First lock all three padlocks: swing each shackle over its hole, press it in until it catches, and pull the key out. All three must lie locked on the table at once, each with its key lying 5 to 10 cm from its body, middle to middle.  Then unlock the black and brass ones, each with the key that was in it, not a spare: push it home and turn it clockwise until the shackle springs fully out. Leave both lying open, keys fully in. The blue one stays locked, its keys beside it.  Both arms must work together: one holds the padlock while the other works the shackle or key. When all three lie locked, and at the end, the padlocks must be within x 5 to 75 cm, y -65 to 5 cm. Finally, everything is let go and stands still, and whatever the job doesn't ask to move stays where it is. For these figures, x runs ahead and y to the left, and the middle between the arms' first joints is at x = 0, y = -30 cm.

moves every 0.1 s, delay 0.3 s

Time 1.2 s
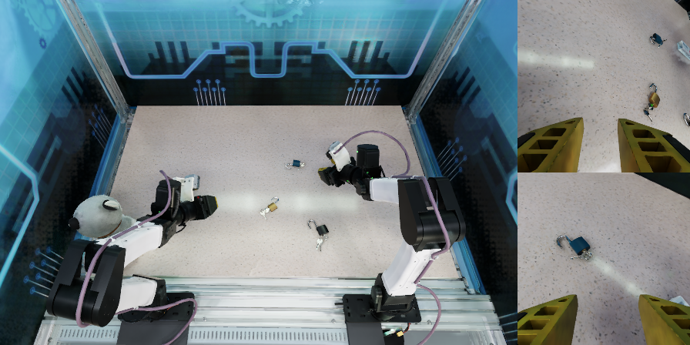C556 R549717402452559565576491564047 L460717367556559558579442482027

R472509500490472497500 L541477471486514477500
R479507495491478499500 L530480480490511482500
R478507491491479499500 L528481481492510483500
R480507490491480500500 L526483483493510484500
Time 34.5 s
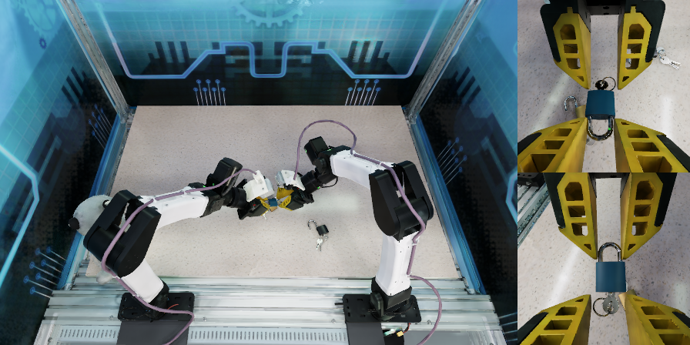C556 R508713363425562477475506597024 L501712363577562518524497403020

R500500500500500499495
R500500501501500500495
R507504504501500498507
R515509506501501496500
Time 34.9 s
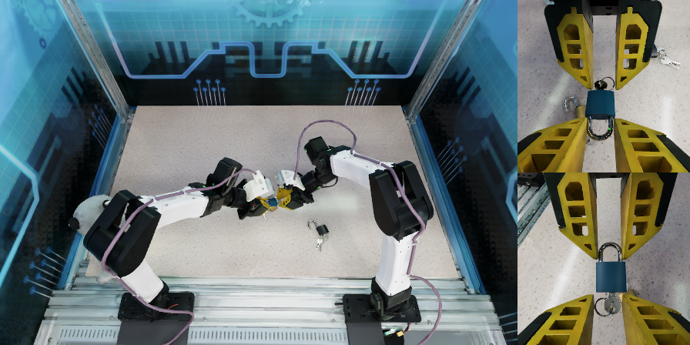C556 R508713363425562477475506597020 L501712363577562518525498403020

R515509506501501496500
R519511507501501495500
R519511505500500494500
R517510501500499495500
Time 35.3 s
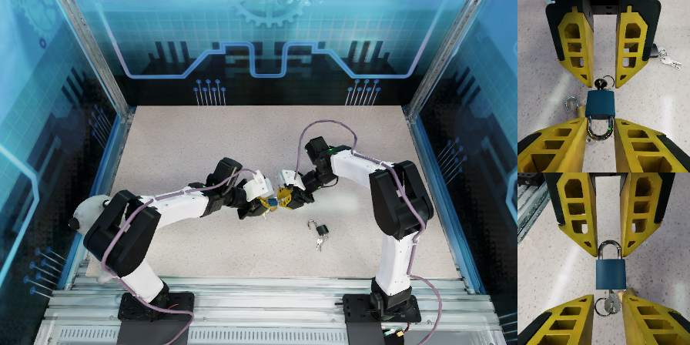C556 R509714364425562478476505597020 L501712363576562518525498403020

R516507499499498496500
R514503498
R513502497499498499500
R510501497
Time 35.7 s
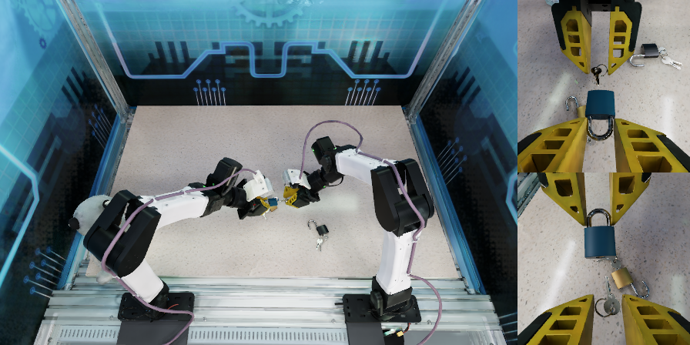C556 R514717367426565481479505598020 L501712363576562518525498403020

R509498497499497501500
R509497496498496503500
R509496495497496504500
R506494496497497504500
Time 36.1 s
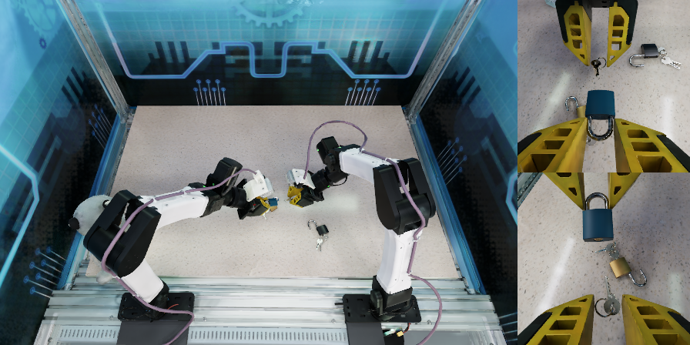C556 R517718368426565482479504598020 L501712363577562518525498403020

R502492495498497504500
R499491495498497503500
R498491496498498503500
R498491496498498503500
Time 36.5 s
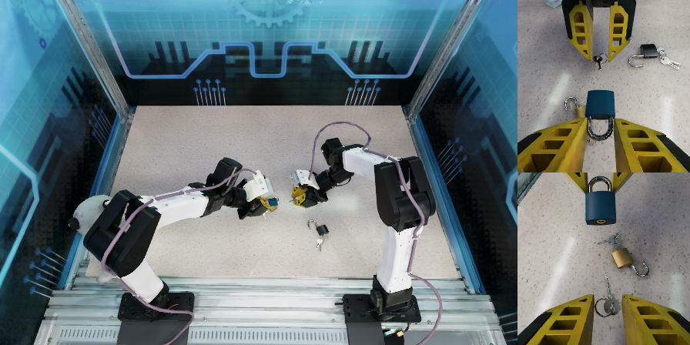C556 R521719368426565480477504597020 L501712363577562518524498403020

R498492496497498503500
R498493497498499502500
R499496497
R500498497
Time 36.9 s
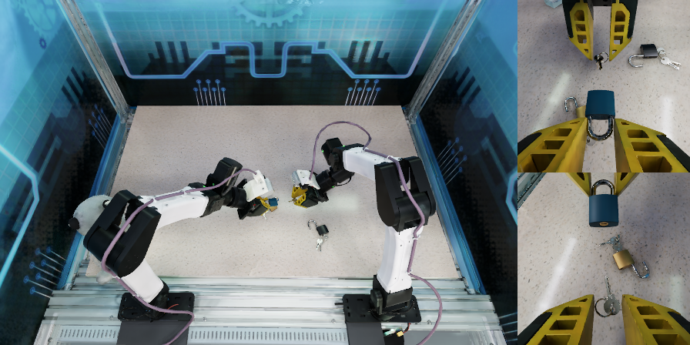C556 R520718367426564479476503597019 L501712363577562518524498403020

R500499498
hold
hold
hold
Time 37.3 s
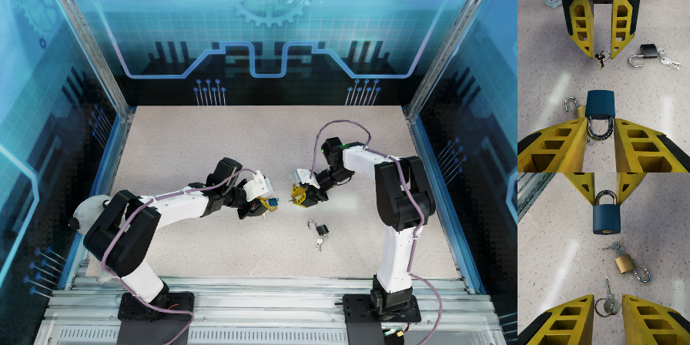C556 R520717367425562478475505597019 L501712363577562518524498403020

R495501512 L494503512500500498490
R490501524502500498500 L488506523501500496490
R485502534502500497500 L484508533502501495490
R483505535502500495500 L482508539503501493490
R484507532500500494500 L485504539505502492490
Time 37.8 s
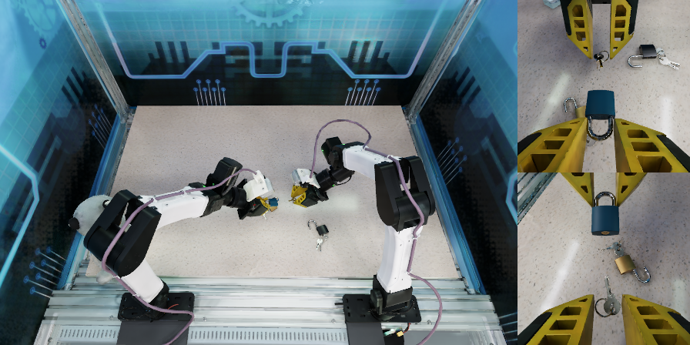C556 R520717368425562478475504597019 L501712364577561517524497403020

R484509530499501492500 L487502538506503491490
R486511531499501491500 L487502537507503491490
R487511531499501491500 L487503537506503491490
R484516526499501492500 L484507531505503493490
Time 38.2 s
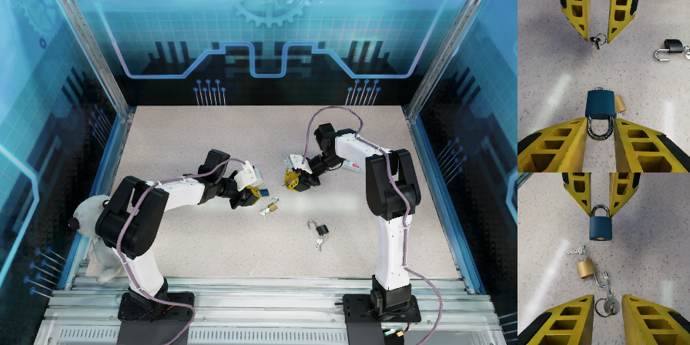C556 R515716380424563481475500597019 L495716374579559518526494404020

R482520520497501493500 L481511526505503495490
R478528506496501493500 L478518512504503497490
R475534498497501494500 L475524502503503498490
R482528495498502495500 L483518497502503498490
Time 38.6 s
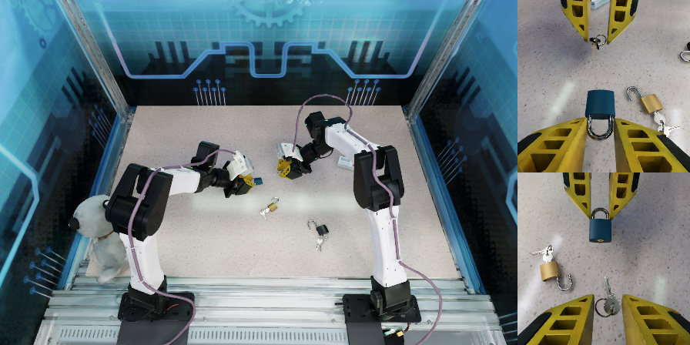C556 R510717393426565482475498597019 L490719387583552520526495404020

R482528499501502496500 L483521491501503498490
R484530501502503496500 L484525487500503499490
R484532502502503496500 L482529485
R489529503502502496500 L485525487
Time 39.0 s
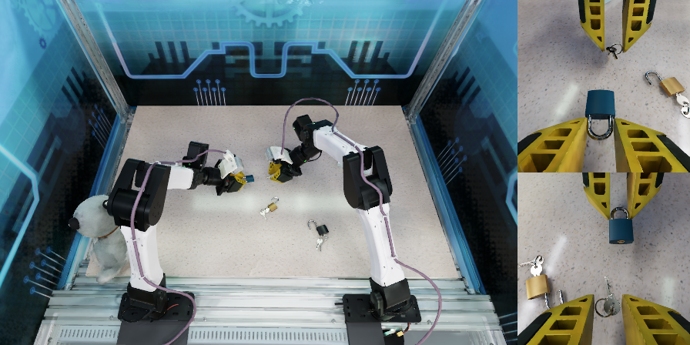C556 R503721392428566478474503596019 L484722391584550521526497403020

R487525503502502497500 L487520487
R488522502503502497500 L489516488
R488519502503502497500 L488517487
R488520501502502497500 L488518487
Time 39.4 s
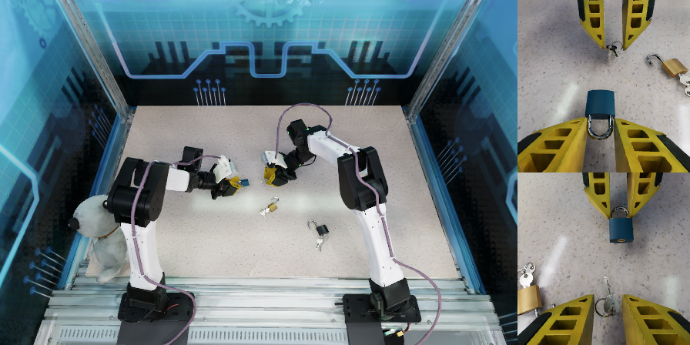C556 R499726390429567478474504597019 L479727390584550521525498403020

R490520501502502496500 L488518486497501499490
R490520501502502496500 L489518486497501499490
R491521501502502496500 L489517486497501499490
R491520501502501497500 L491517486497501499490
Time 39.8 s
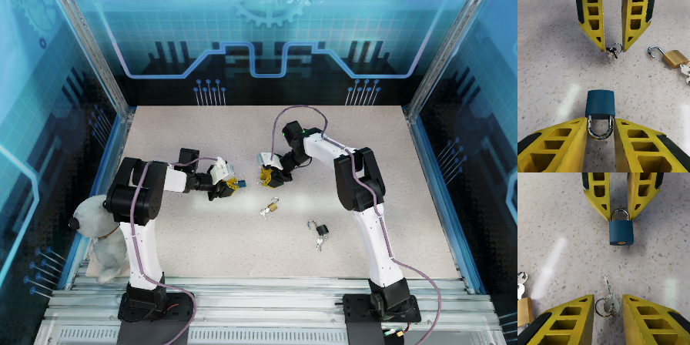C556 R496727390428566479475504597019 L476729390585549521524500403020

R494520502502501497500 L493515486497501499490
R496519503502502497500 L496513487496501499490
R497516504503502497500 L497512487496501499490
R497515504503502497500 L497512488496501499490
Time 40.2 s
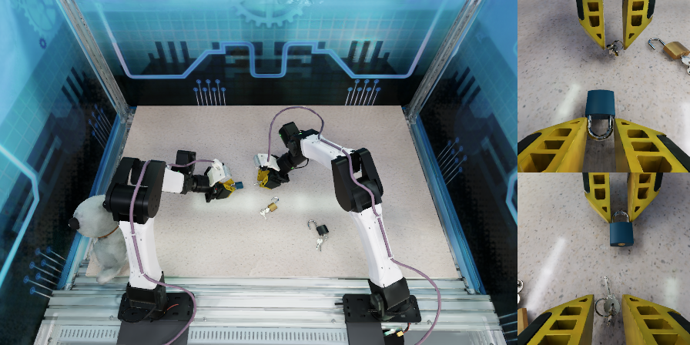C556 R494728390429567478475504597019 L474730389585549521524500403020

R498515503503501497500 L497512488496500499490
R498515503503501497500 L497510490496500500490
R498513502502501498500 L498506493
R498510502 L499503497
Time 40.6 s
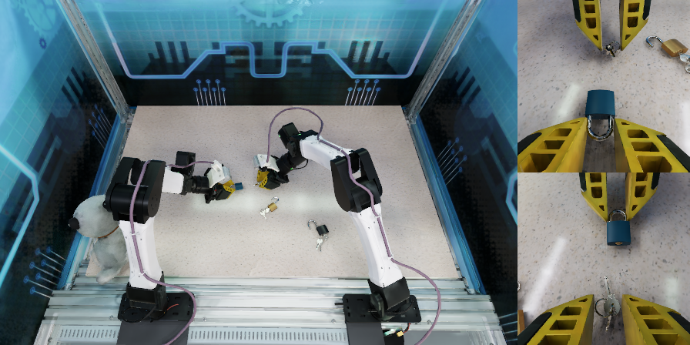C556 R493729390429567479475504597019 L474731389585549521524500403020

R499505502 L499503497
R500502502 L499503497
L499503498
L499503498
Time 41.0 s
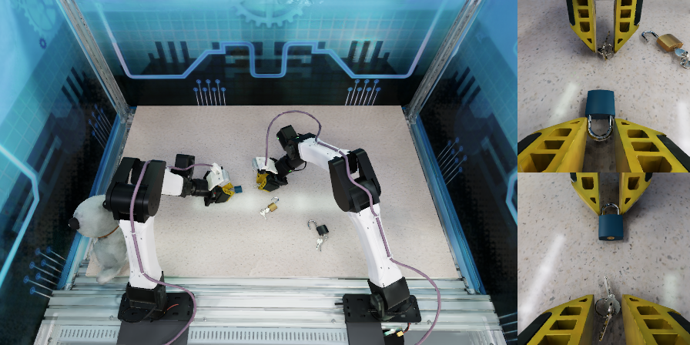C556 R493732390430569480476503597019 L473733387585548519523498403020

L499503498
L499503498
L499503498
L499503498
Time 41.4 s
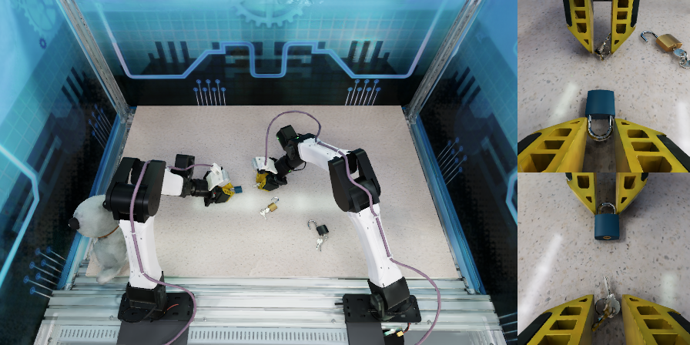C556 R493732390430569481476502597019 L473733386585548519523498403020

L499503498
L499502498
L499502498
L499502498
L499502499
L499502499
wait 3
R500500499500500500514 L500502499499500500514
R500500499500500500505 L500502499500500500513
L499502500500500500511
R500500501500500499495 L499502502
L499502502
L499502502
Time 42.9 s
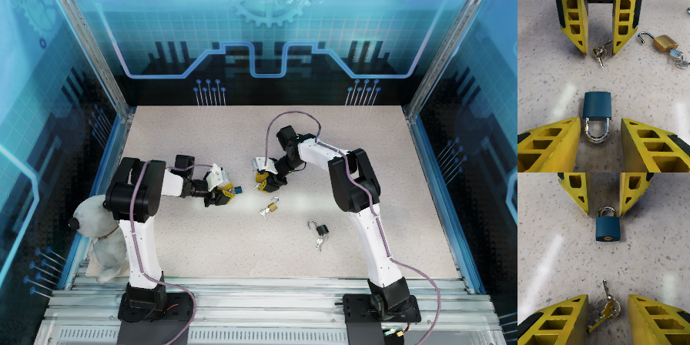C556 R493732390430568481476503597027 L473733386586547518522498403032

L499502502
R506483497500502499500 L500482500498498501500
R511466492500504499500 L500462499496498500500
R520464483500512499500 L503455493489495498500
R526462477501519499500 L507449491485494494500
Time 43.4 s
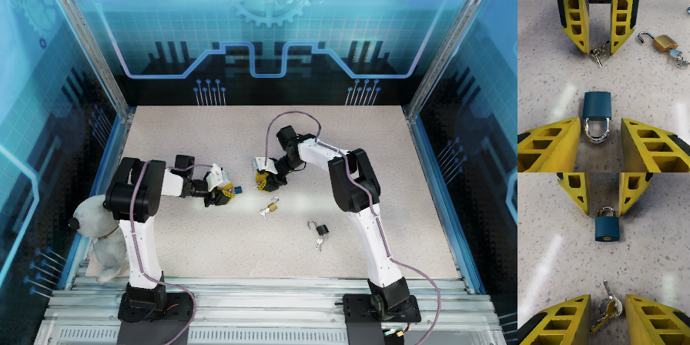C556 R492732390429568481476502597025 L473733386586547518522498403032

R527461482505525501529 L512448489483493490495
R524460496510528504529 L515452485481493488495
R523461503512529505517 L517453482480493487500
R523463504512530505500 L520453478479494486500
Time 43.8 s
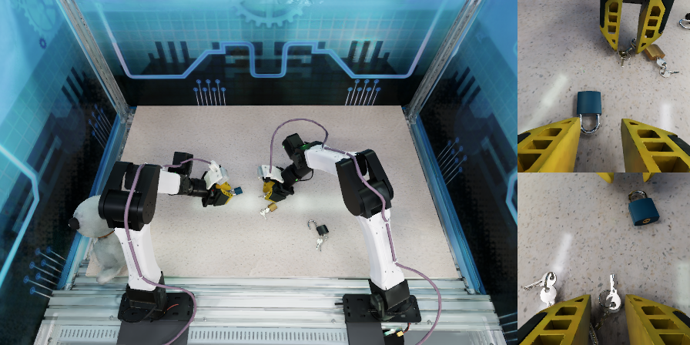C556 R500731378433572481486513598031 L472728382584552516529483406031

R522463504512530505500 L523451476479495484500
R523463503513530505500 L524450475480495484500
R523464503513530505500 L523451475480495483500
R525467501512530505500 L523451475480495483500
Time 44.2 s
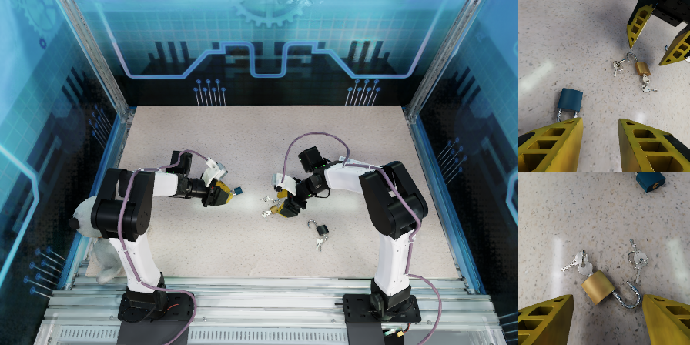C556 R509729370433574496508513599054 L472723378584552515538464415027

R525470500512530505500 L524454474480495483500
R526473499512530505500 L524455473480495483500
R526474498512530505500 L525459473482495482500
R526475498512530505500 L525460476484494482500
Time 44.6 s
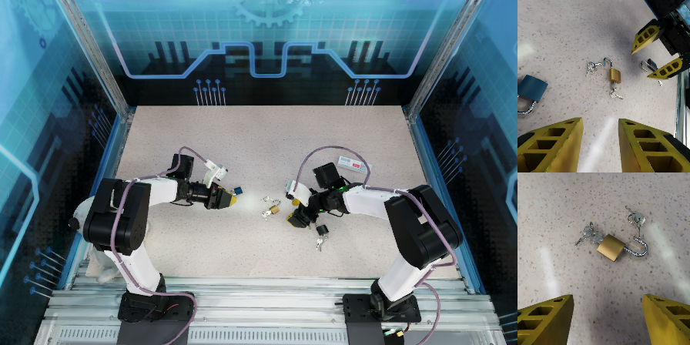C556 R519726361438577517538510592054 L476717369586549511544438435027

R525476497512530504500 L525463478485494482500
R525478495511530504500 L525463480486494482500
R525479496511529504500 L525462483489495482500
R524481497510527504500 L523462487492496482500
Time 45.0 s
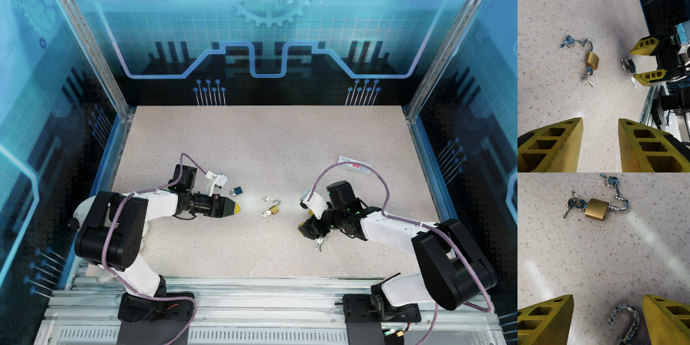C556 R528726354447578533560507580054 L479715359588546508545422457027

R523485497507524503500 L521461491496498483500
R516488500505517503500 L518461498502500485500
R515490499504515502500 L517461499504501486500
R513491499505513502500 L516462499506501487500
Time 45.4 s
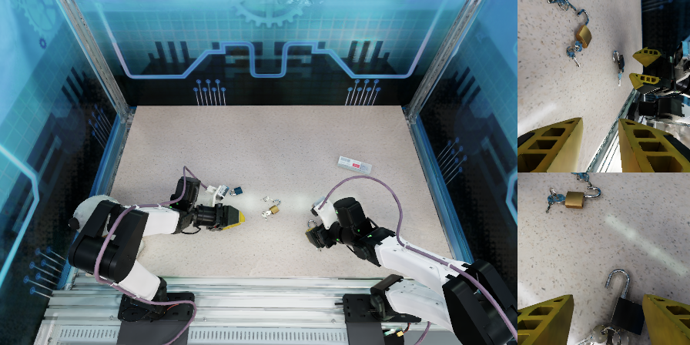C556 R536723348458575551579503562054 L483716349590542507543411486027

R511490498505512502500 L516465496506502488500
R510489499506511503500 L515466497507502489500
R510489500506510503500 L514466499508502489500
R510490500506510503500 L513466500508502489500
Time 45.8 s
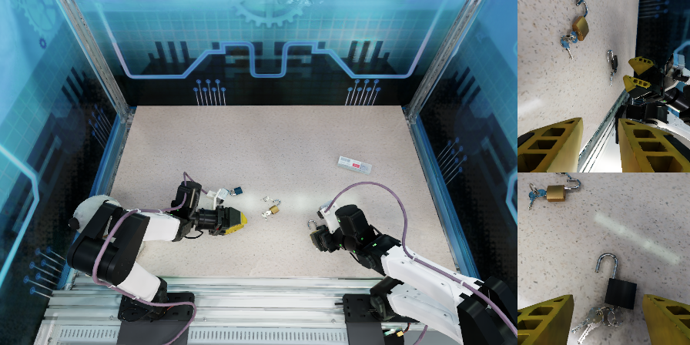C556 R541723346465576555586502552054 L485715347592539508539408498027

R509490500505509503500 L513467500508501490500
R507490501505508503500 L513467501509502490500
R505490503505507503500 L512467503511502491500
R503490504506505503500 L511467505513503491500
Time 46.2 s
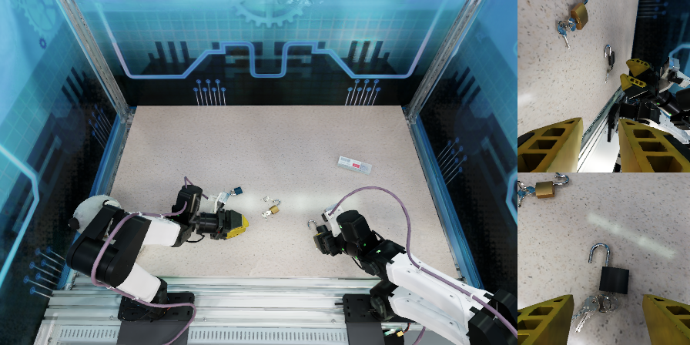C556 R543723344470576558589501545054 L486715345593537508536407505027

R501489506506504503500 L510468505513503492500
R500488506506503503500 L510469504514504492500
R499488507507502503500 L510469504514504492500
R498487507507502504500 L509472504513503493500
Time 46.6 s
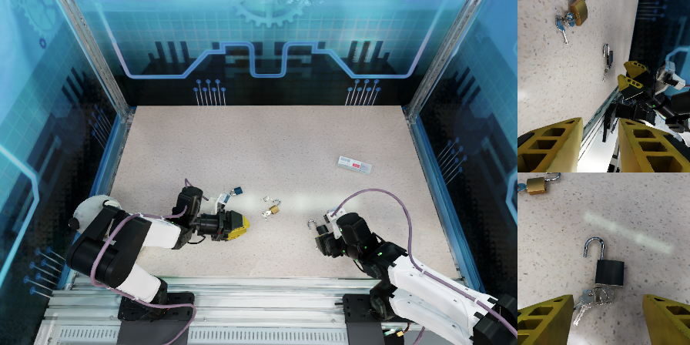C556 R545724343472576558591501541054 L487715344593536508535407508027

R498489506506502503500 L506479503509503494500
R498492505504501503500 L504486502506502496500
R498495504503501502500 L502492501503502498500
R498496504 L502495501
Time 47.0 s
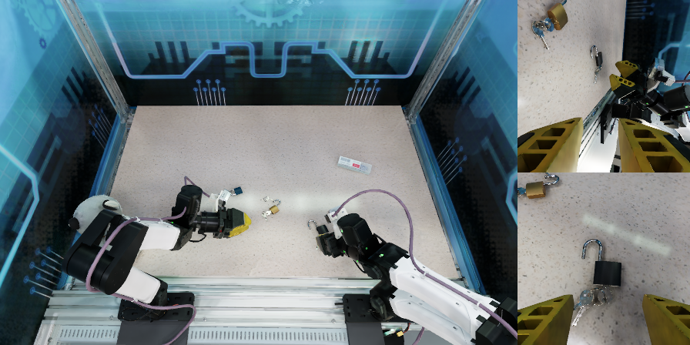C556 R545722343473575561592501540054 L489710345595531509531405500027

R498496503 L501496501
R498496503 L501497501
R498497503 L501497502
R499498502 L501498502
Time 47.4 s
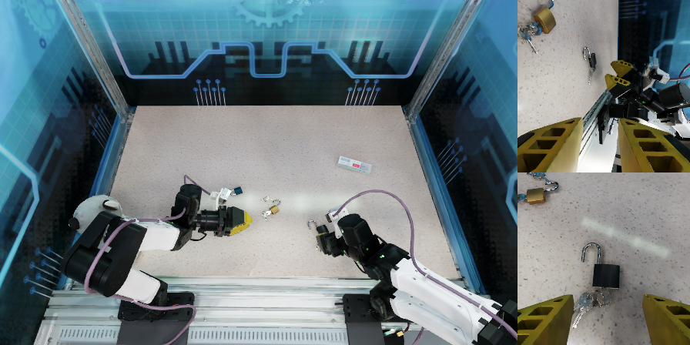C556 R545722344473574562592501539054 L489708345595529509529404497027

hold
hold
L499503499
L499503499
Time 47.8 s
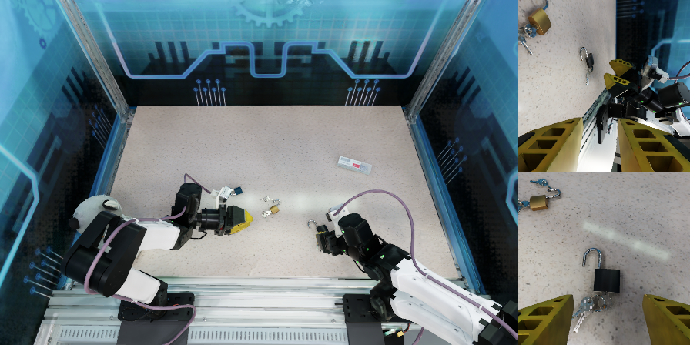C556 R545721344472572564592501539054 L490706345596528509528404496027

L499503499
L499503499
L499502499
L499502499
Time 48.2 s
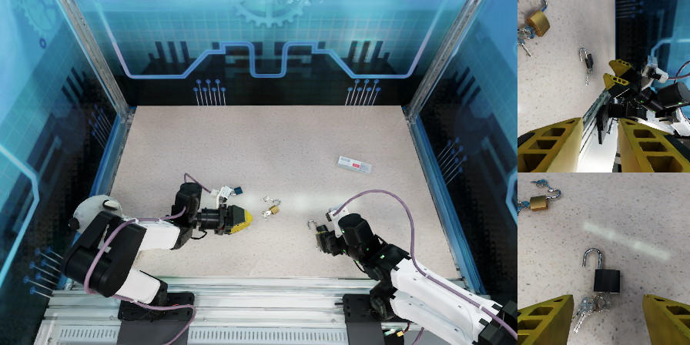C556 R545721344472572564592501539054 L490706345596528509528404495027

hold
hold
hold
hold
